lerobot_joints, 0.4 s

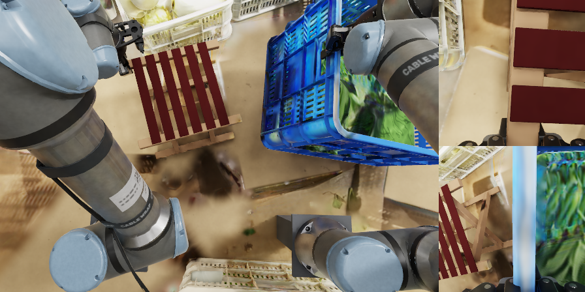R joints -84 -95 -118 -53 113 10, 480 -248 496, 1 39 -92, -6 -92 -39, 13. L joints -70 -123 -117 -31 90 88, 531 324 272, -3 -1 -100, -93 -37 3, 29. Camera 146 12 1113, 15 0 -99, 3 -100 1
{"right_j1.pos": -83.6, "right_j2.pos": -94.9, "right_j3.pos": -118.3, "right_j4.pos": -53.4, "right_j5.pos": 112.7, "right_j6.pos": 10.3, "right_grip.pos": 15, "left_j1.pos": -70.0, "left_j2.pos": -123.3, "left_j3.pos": -117.3, "left_j4.pos": -31.4, "left_j5.pos": 90.1, "left_j6.pos": 88.1, "left_grip.pos": 34}

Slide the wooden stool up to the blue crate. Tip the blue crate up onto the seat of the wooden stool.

{"right_j1.pos": -92.5, "right_j2.pos": -93.7, "right_j3.pos": -113.3, "right_j4.pos": -62.5, "right_j5.pos": 118.2, "right_j6.pos": 1.0, "right_grip.pos": 0, "left_j1.pos": -66.4, "left_j2.pos": -113.8, "left_j3.pos": -131.3, "left_j4.pos": -30.3, "left_j5.pos": 87.5, "left_j6.pos": 63.9, "left_grip.pos": 0}
